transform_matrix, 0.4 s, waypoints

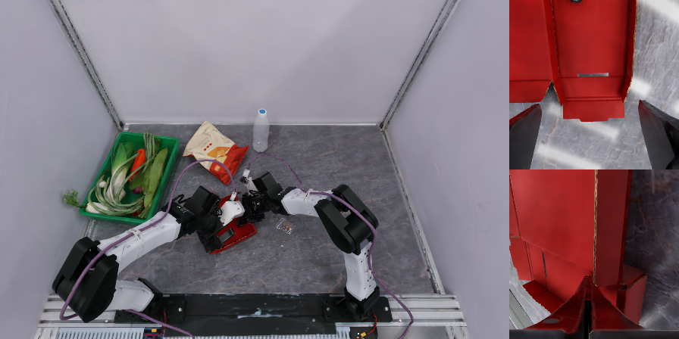R 276 49 17, 7 72 -69, 38 -66 -64, 0. L 215 127 63, 24 -42 -88, -87 -49 0, 85. Camera -160 16 981, 56 -2 -83, 0 -100 2
right matrix: 0.921 0.383 0.075 0.276 0.217 -0.662 0.717 0.049 0.324 -0.644 -0.693 0.017; gripper: 0.000
left matrix: 0.426 -0.873 0.238 0.215 -0.767 -0.488 -0.418 0.127 0.481 -0.005 -0.877 0.063; gripper: 0.085

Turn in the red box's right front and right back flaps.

right matrix: 0.926 0.371 0.074 0.274 0.222 -0.691 0.688 0.044 0.306 -0.621 -0.722 0.010
left matrix: 0.427 -0.879 0.211 0.209 -0.781 -0.477 -0.403 0.130 0.455 0.007 -0.890 0.059
